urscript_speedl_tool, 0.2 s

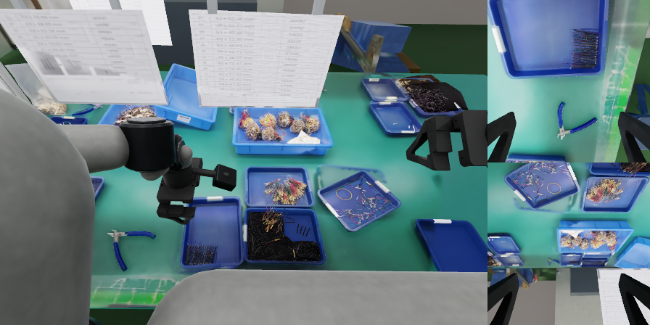R 302 255 255, -3 84 54, -100 -2 -2, 90. L -120 449 294, 0 100 2, -1 2 -100, 89. Base. Camera 665, 1 74 68, 100 -1 0

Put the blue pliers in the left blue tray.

speedl(in_tool([0.000, 0.000, 0.000, 0.00, 0.00, 0.00]), a=5) # right
rq_move(2) # right
speedl(in_tool([0.000, 0.000, 0.000, 0.00, 0.00, 0.00]), a=5) # left
rq_move(2) # left
set_base([0.050, -0.014, 0.00])
